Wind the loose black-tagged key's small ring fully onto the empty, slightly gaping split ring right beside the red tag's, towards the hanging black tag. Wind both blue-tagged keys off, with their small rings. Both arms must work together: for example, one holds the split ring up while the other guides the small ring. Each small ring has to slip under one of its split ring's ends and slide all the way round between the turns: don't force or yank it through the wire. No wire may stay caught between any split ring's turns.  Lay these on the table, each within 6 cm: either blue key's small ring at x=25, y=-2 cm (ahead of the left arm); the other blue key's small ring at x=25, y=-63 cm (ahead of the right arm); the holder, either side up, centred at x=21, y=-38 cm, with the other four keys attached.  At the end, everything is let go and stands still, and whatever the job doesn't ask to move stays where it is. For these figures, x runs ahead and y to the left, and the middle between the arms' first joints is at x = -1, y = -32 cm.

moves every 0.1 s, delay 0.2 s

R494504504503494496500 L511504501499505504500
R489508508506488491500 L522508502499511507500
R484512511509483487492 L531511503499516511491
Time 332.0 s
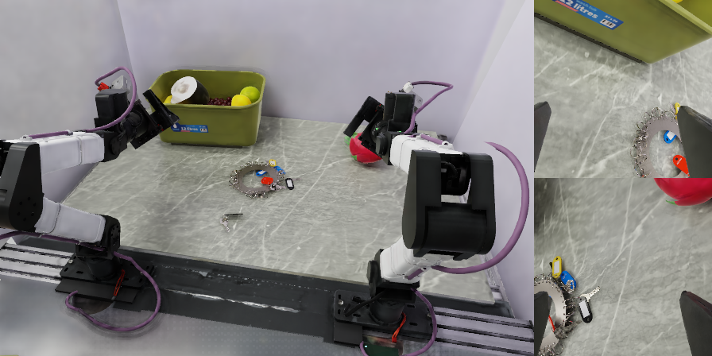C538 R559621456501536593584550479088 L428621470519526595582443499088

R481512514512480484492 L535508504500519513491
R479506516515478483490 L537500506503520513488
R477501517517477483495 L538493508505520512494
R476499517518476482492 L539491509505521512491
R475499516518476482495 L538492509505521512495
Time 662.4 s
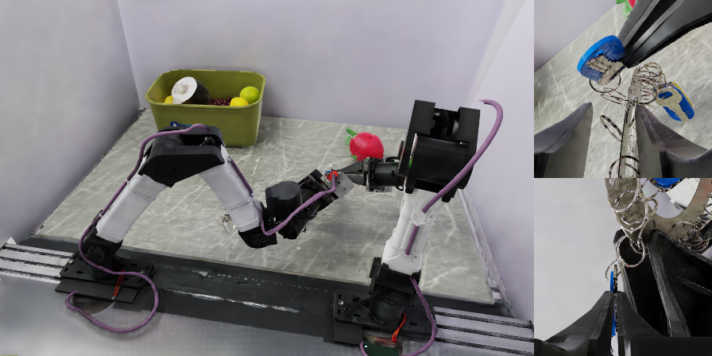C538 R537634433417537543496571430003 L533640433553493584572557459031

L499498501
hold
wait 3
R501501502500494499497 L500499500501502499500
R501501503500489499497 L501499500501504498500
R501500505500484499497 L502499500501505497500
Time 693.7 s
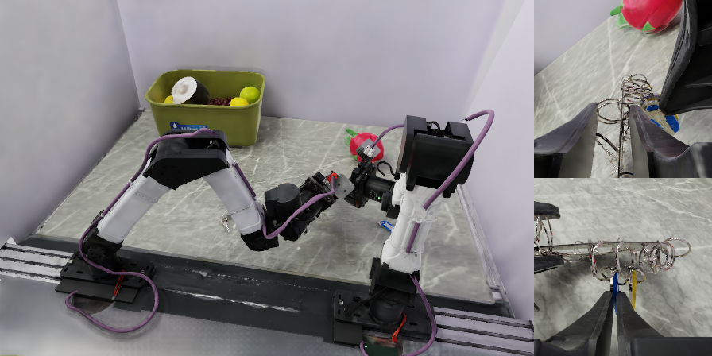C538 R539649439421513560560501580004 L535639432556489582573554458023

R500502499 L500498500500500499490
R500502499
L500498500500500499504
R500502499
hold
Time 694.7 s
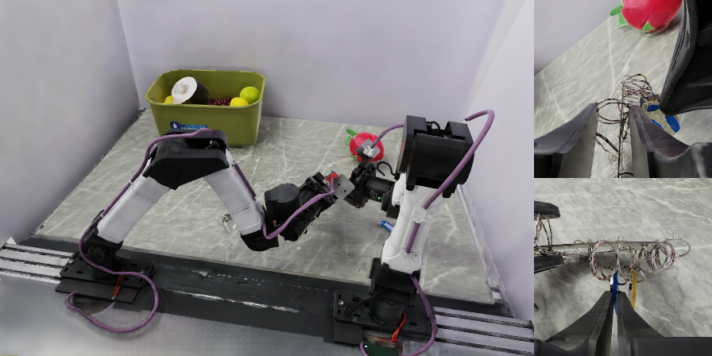C538 R539649439421513559560501580004 L535640432556490582573554458023

hold
L500498500500500499504
R502499497494501503497
R504498495489501506497
R506496494484502508497 L500498500500500499490
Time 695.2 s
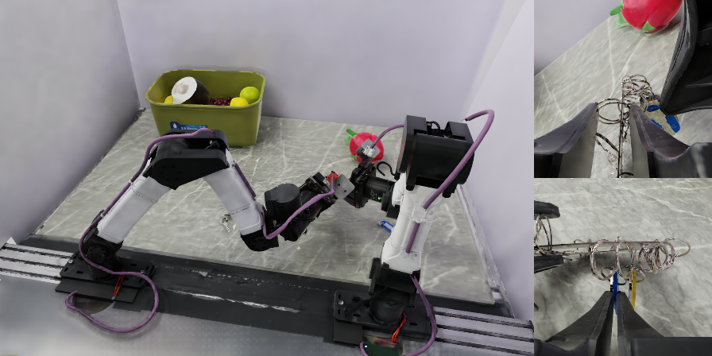C538 R539649439421513559560501580004 L535640432556490582573554458023

R506495491481501510497
R505493491479502512497 L500498500500500499504
R504493492477503514497
R503492494477504514497
R504491496477505514497 L500498500500500499490
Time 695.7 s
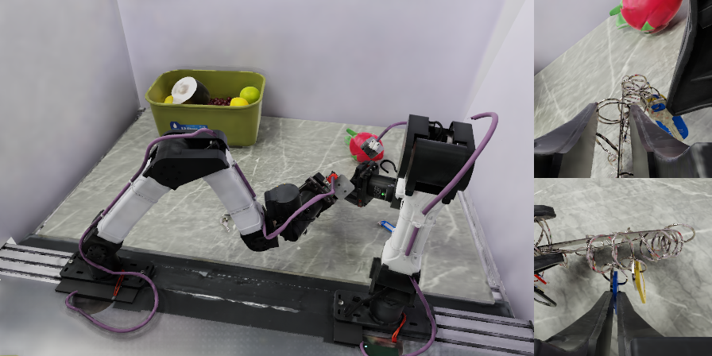C538 R540649437420517557560521577004 L535640432556490582572554457023

R504489497477505514497 L499499501
R505488498477505514497 L499499501500500499504
R504487498478505514497
R505487499478505515497
R504488499479505515497 L499501501500499501490
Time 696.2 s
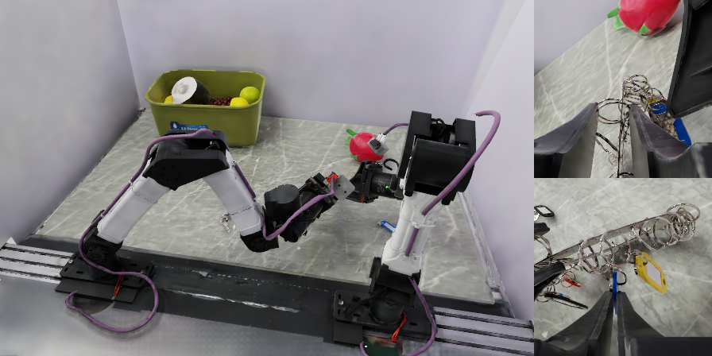C538 R541648436420522555557554562004 L535639431557489582573553457023

R505487500479505515497 L499502502
R504487501480505514497 L499502502500499501504
R504486502480505513497 L499502502
R504485503481505513497 L499502502
R504484503482505512497 L499502501500499502490
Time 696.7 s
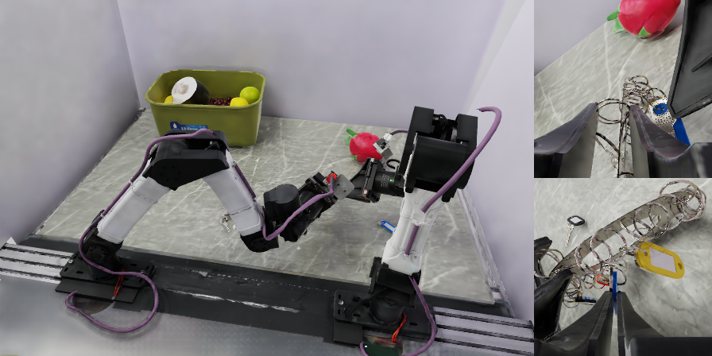C538 R541647434419525553550576541004 L535639431557488581573552456023

R504484504482506512497 L499503501
R504483505482506511497 L499503501500500502504
R505483507483506511497 L499503501
R505483508483506511497 L499503501
R505482508484506511497 L500503501500500502490
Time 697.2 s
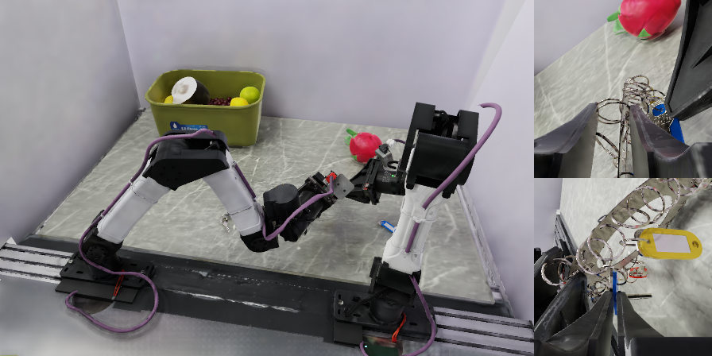C538 R541645433418528550540591514004 L535638431557488581574552457023

R505481508484505511497 L499503501
R505480510485505510497 L500503501500500502504
R504479511486504508497 L500503501
R502478511487504507497 L499503501
R501477511487503507497 L500503500500500502490
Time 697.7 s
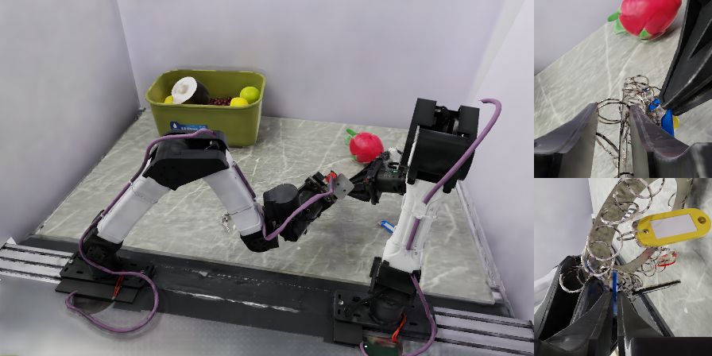C538 R541644434417531546528595485004 L535638431557488582574552457023

R500476511487503508497 L500503499
R498475510486503509497 L501504498500500502504
R495475510490501508497 L501505498
R493474510495499508497 L502505498
R491472511498497508497 L503505497500501502490
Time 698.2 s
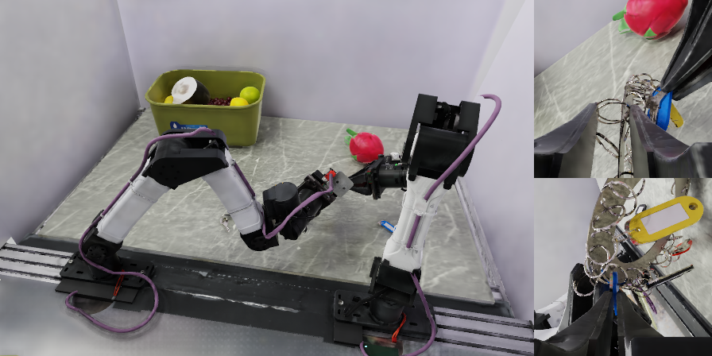C538 R542642435418538543523590463004 L534638432555488583574552458023

R490471511500497508497 L504506496
R489470511500496508497 L504506496500502502504
R488468511501496509497 L504506496500503502500
R489468510502497509497 L504506496500503501500
R489469508504498510497 L505506495500503502490
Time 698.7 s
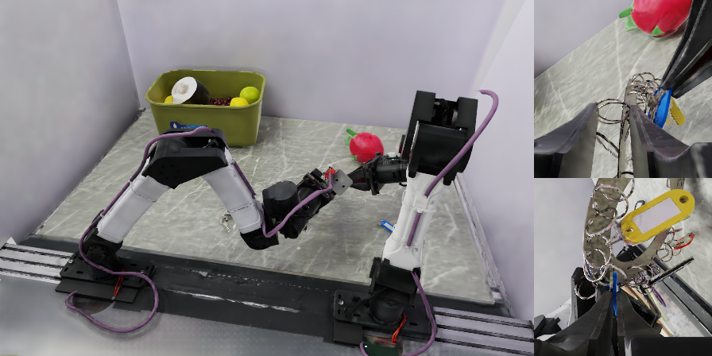C538 R541642437418543538525586455004 L533637433553488584575552460023

R490469507505498510497 L505506494499503502504
R490469507506498511497 L505506495499503502500
R490469507506498511497 L505505495500503501500
R490468507506498511497 L505505495500503501490
R490468506506498511497 L505505495500503501490
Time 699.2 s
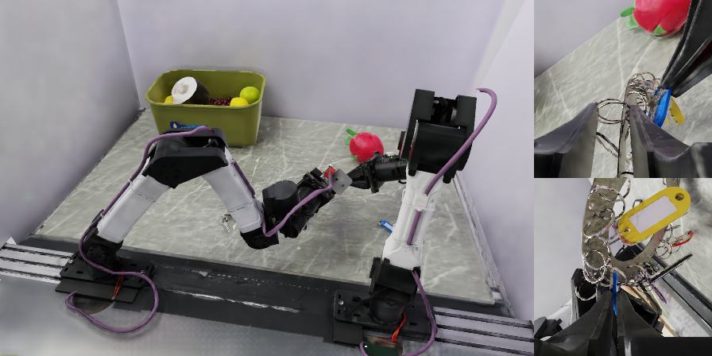C538 R541642438418545536526584453004 L533637434553488584575552460023

R491469506506499511497 L505505495500503501504
R491470505506499512497 L506505494500503502500
R491470505506499512498 L506505494500504502500
R491470505506499512497 L506505494500504502500
R491470505506499512498 L506505494500504502500
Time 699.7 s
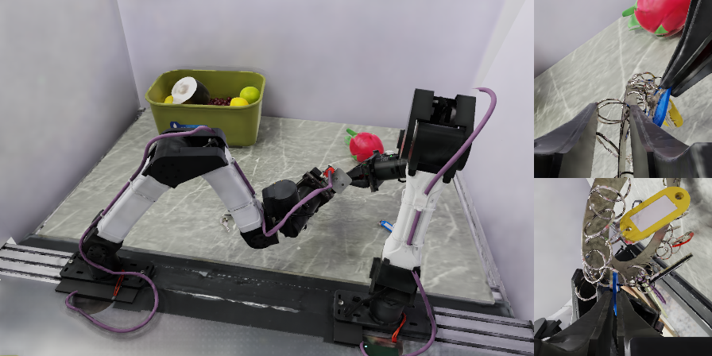C538 R541642438419546536527584453003 L533637434552487584576552461023

R491470505506499512498 L506505494500504502500
R491470504507499512498 L506505494500504502500
R491470504507499512498 L506506494500504502500
R491470504507498512498 L506505494500504502500
R491470504507498512498 L506505494500504502500
R500500500500500500498 L506505494500504502500
L506505493500504502500
L506505493500504502500
R499498500 L506504494500503501490
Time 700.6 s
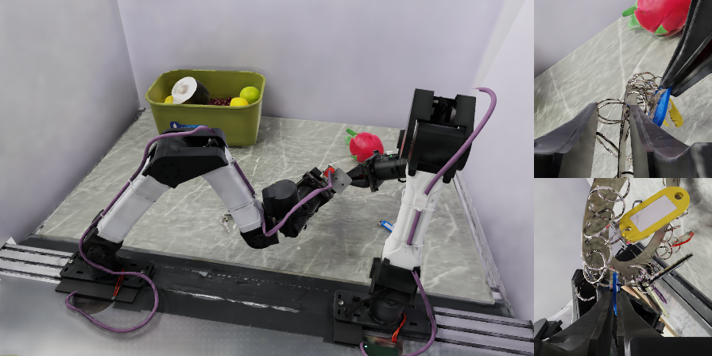C538 R541642438419547536527583452003 L533637434552488584576552461023

R499496501 L505503494500503500490
R499496501 L504502495500503500504
R499496501 L504502495
R499496501 L504502495
R499496501 L504502495500503499490
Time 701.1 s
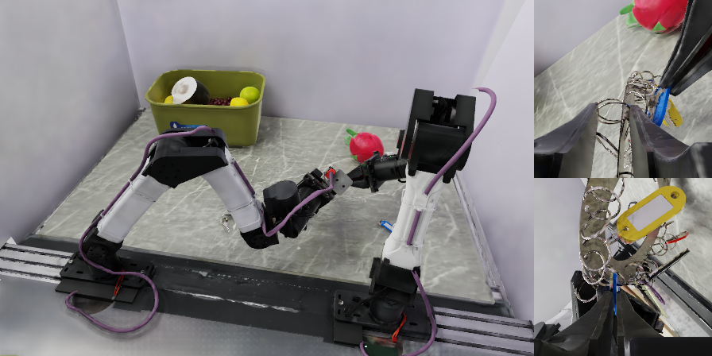C538 R541643438420548535528582451003 L533638434553489584575553460023

R499496501 L504502495500503499504
R500496500504495502498 L504502495
R502497500506491501498 L504502495
R503498499507488501498 L504502496500502500490
R503499498508486500498 L503502497
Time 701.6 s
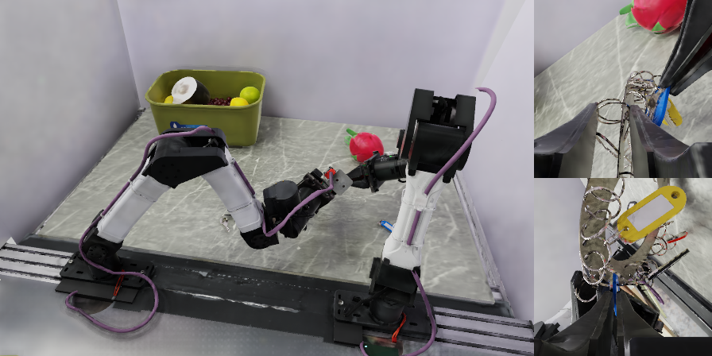C538 R541643438419548534529583451003 L533638434553489584575553460023

R503499495509485500498 L501501499500500500504
R504499495510484500498
R504499495510484500498 L497499503
R505500494510484500498 L496499505500497499500
R504500494508488500498 L494498506500496499490
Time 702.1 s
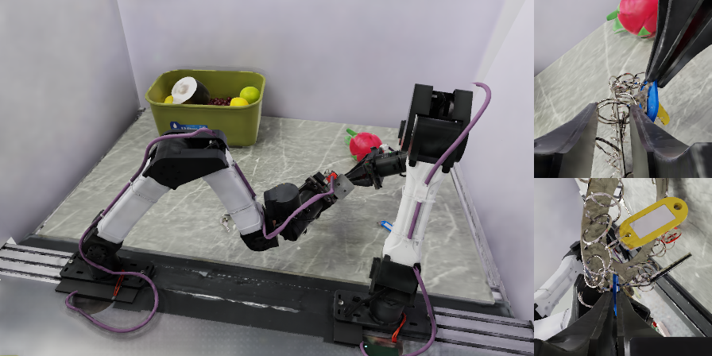C538 R542643438415548523538585464003 L536639431558489581572553456023

R504501493506492500498 L493498507500495499490
R503501493504496500498 L493497508499495499504
R503502494502498500498 L492497509499495499500
R503502495 L492497509500495499500
R504502494 L493497509500495499490
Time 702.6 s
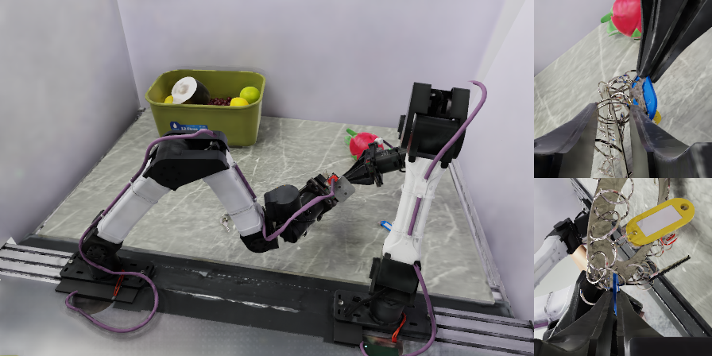C538 R542643438413546518541587473003 L536639430559489580571554455023

R504502495 L494497507500496499490
R504503496 L495497505500497499504
R504505497 L496497504
R503506498 L498497503
R504506499 L498497502500499499490
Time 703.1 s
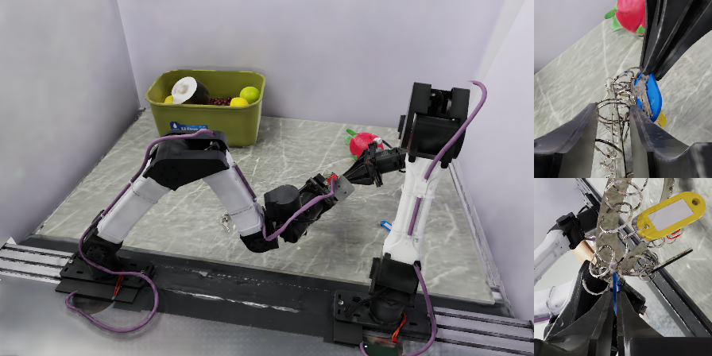C538 R542642437412544517539588474003 L535640430557489581572553456023

R503506499 L498497502
R503506499 L499497502500499499504
R502506499 L499497502
R502506499 L499497502
R502506499 L499497502500499500490
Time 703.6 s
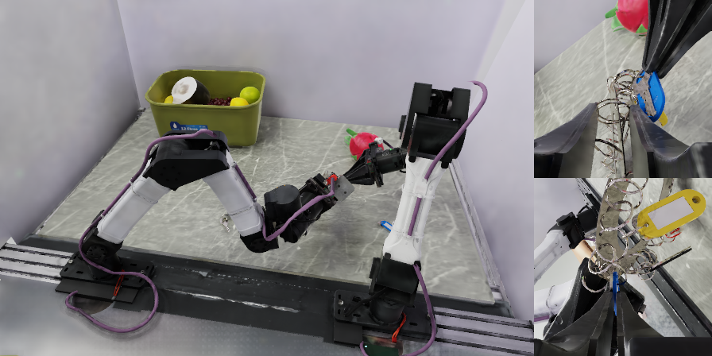C538 R542642437412544517539588474003 L535640431557489581572553456023

R502505500 L499497502
R501504500 L499497501500500500504
R501503500 L500497501
L500497501
L500497501500500500490
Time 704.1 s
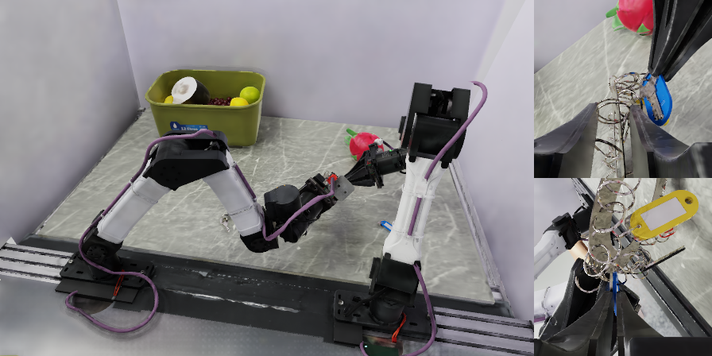C538 R542643436413546517541588474003 L535640431557489582573553456023

L500497501
L500497500500500500504
L500497500
L500497500
L500497500500500500490
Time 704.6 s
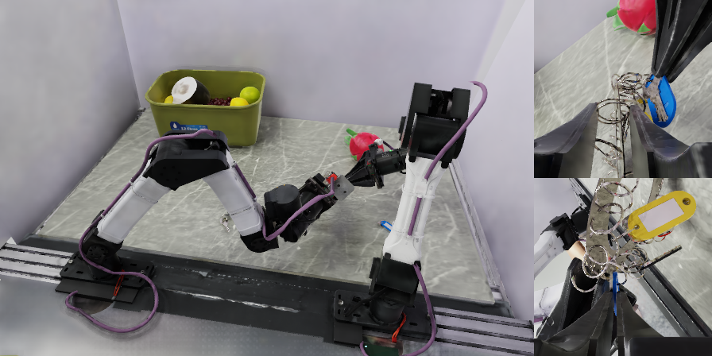C538 R543643436413546517541587474003 L535640431557489582573553457023

L500497500
L500497500500500499504
L500497500
L500497500
L500497500501500499490
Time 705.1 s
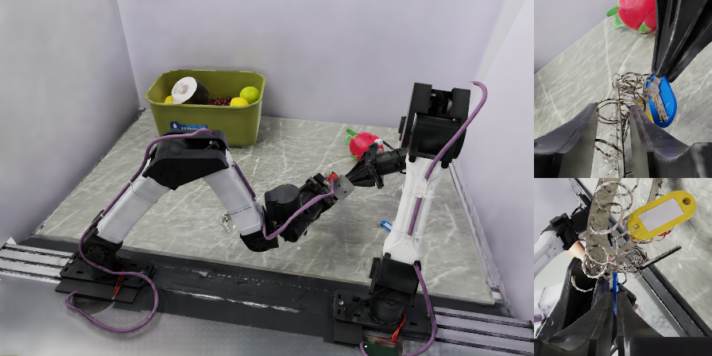C538 R543643436413546517541587474003 L535640431557490582572554457023

L500498500
R499497500 L500498500500500499504
R499494500500500501498 L500498500
R499491499 L500498500
R499489499 L500498499500500499490
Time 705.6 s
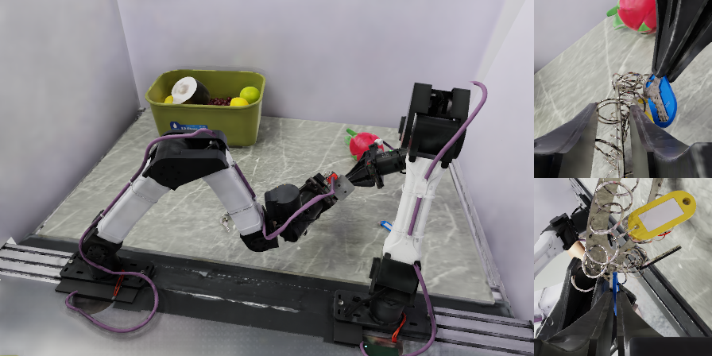C538 R543643436413546517541587474003 L535640431557490582572554457023

R499486499500500502498 L500498499
R499484500 L500498500500500499504
R498482502 L500498500
R497481504503500502498 L500498500
R496480505504501502498 L500498500500500499490
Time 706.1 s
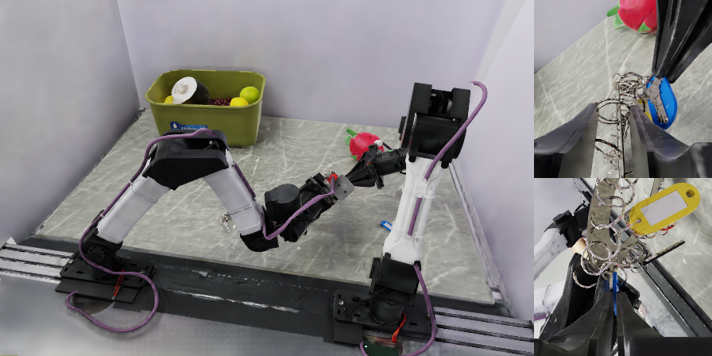C538 R542643435412546516540587472003 L535640431557490582572554457023

R494480505504501502498
R493478506504501503498 L500498499500500499504
R493476507504502503498
R492475508505502503498
R490474509505502503498 L501499499501501499490
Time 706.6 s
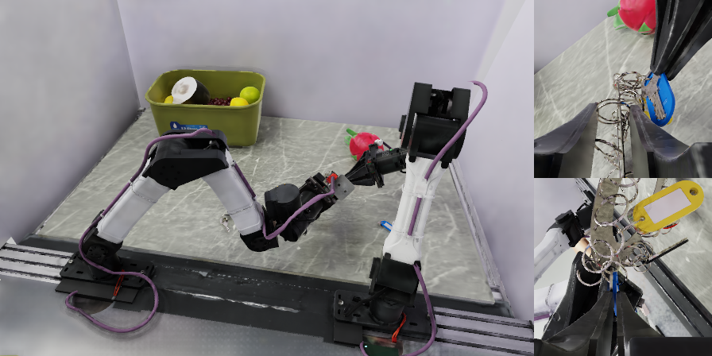C538 R542642436412546516540587471003 L535639431556490582573554457023

R489475510506502503498
R488476511506502504498 L501500499500501500504
R488476511506502504498 L501502499
R487476511506502505498 L502503498
R487477509506502505498 L502503497500501502490
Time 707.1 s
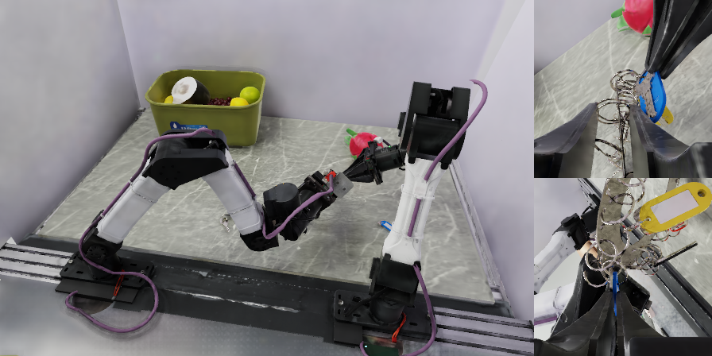C538 R541640437413546517540587469003 L534638432555488583574552458023

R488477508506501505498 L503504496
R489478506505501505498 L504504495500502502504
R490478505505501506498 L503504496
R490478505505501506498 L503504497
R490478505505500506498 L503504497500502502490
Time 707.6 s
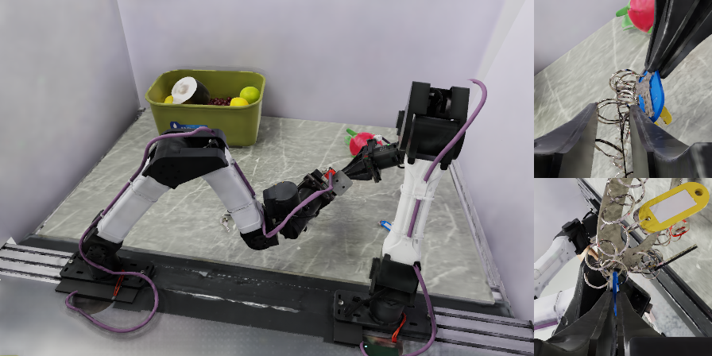C538 R540639438413546518540586470003 L534638433554488583575552459023

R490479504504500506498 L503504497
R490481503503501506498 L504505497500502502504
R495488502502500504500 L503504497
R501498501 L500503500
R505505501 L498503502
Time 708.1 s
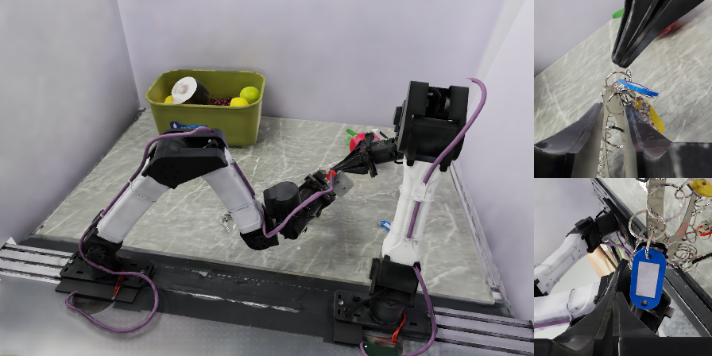C538 R537633439411541520535590473000 L535638432556489582573553457016

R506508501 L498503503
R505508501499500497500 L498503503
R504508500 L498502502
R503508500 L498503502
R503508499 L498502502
